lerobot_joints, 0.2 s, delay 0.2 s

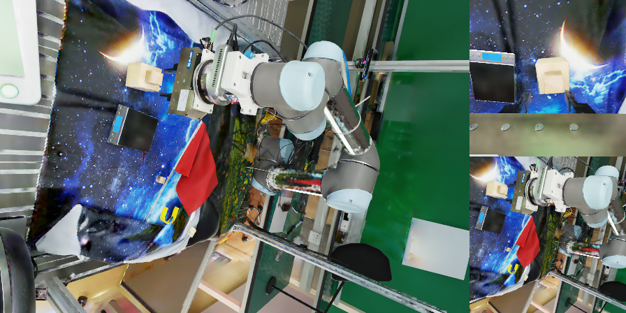R joints -21 -63 70 -97 -90 -16, 665 -139 119, -1 0 -100, -9 -100 0, 47. Camera 1069 -52 650, -81 10 -58, -59 -17 79
{"j1.pos": -21.4, "j2.pos": -63.4, "j3.pos": 70.5, "j4.pos": -97.2, "j5.pos": -90.3, "j6.pos": -16.2, "grip.pos": 43}

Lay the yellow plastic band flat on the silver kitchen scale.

{"j1.pos": -21.4, "j2.pos": -64.0, "j3.pos": 70.8, "j4.pos": -97.3, "j5.pos": -90.0, "j6.pos": -15.4, "grip.pos": 44}
